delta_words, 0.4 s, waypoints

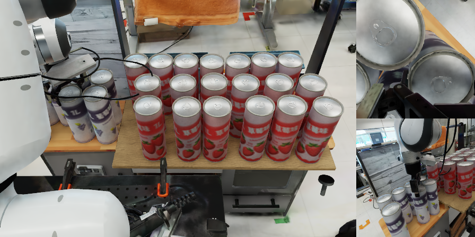R -377 713 736, -1 100 0, -73 -1 -68, 79. Camera 908, -3 75 67, 100 4 0

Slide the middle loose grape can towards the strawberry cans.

R right 2 up 3 near 3 tipaway 0 close 8
